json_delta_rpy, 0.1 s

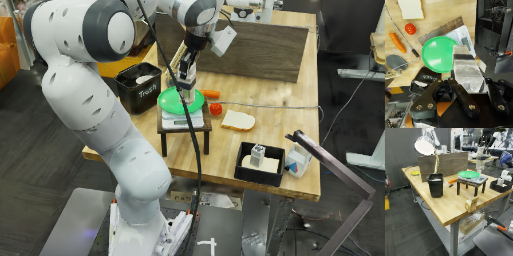R 449 -44 357, 6 25 -97, -98 19 -1, 46. Camera -565 -254 1017, 74 14 -66, 19 -98 0

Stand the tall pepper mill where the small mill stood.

{"arm": {"position": {"x": -2.3, "y": -12.7, "z": -0.4}, "grip": 0.21}}
